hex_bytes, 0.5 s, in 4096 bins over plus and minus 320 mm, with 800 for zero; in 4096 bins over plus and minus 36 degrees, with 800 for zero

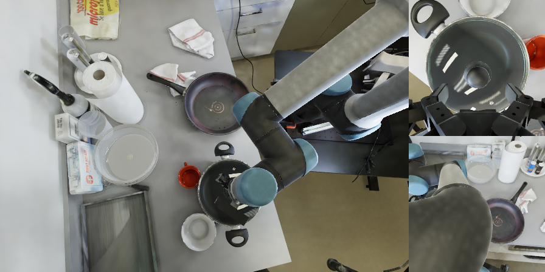R 108 714 16, 0 100 0, -83 0 56, 85. Camera 919, 1 96 28, 100 -1 0

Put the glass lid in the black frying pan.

7FF816956800800800006
